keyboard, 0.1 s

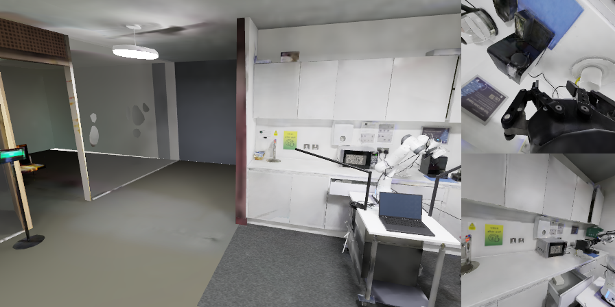R 2220 655 2604, 32 70 64, -86 50 -12, 69. Camera 913, 0 23 97, 100 0 0

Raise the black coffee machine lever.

> d14 r3 s3 i4 e2 j3
